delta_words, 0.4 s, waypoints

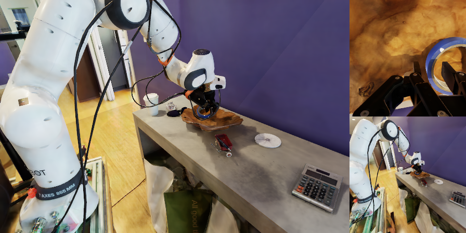R 141 462 915, 13 95 29, -55 -17 81, 32. Camera 522, -4 46 89, 100 9 0

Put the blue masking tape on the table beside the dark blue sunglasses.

R right 8 down 21 away 15 tipaway 1 close 1
